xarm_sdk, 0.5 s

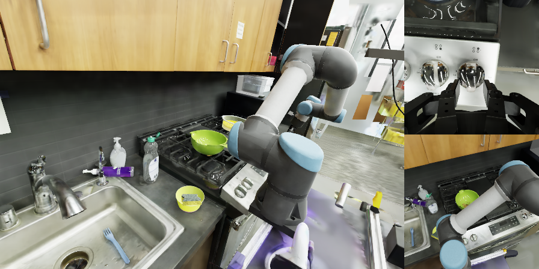R 182 -748 262, 30 1 -95, 12 -99 2, 33. Camera -53 525 708, 54 -74 -40, -77 -63 12
arm.set_servo_cartesian([181.6, -748.2, 262.1, 178.6, -17.3, 7.3])
arm.set_gripper_position(329)

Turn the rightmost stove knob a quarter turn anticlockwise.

arm.set_servo_cartesian([190.2, -746.7, 235.7, 178.7, -17.2, 7.4])
arm.set_gripper_position(327)
